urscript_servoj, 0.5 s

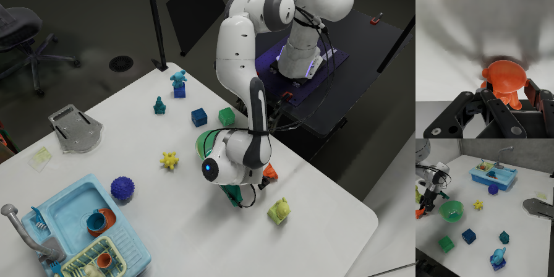R joints -12 67 29 -90 -7 112 -146, 449 209 26, -66 23 -71, -29 -96 -3, 49. Camera 948 384 989, -40 -39 -83, -70 71 0
servoj([-0.2069, 1.1695, 0.5134, -1.5685, -0.1237, 1.9586, -2.5505])
rq_move(113)

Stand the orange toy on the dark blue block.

servoj([-0.2137, 1.0214, 0.5197, -1.7108, -0.1260, 2.0189, -2.4475])
rq_move(231)
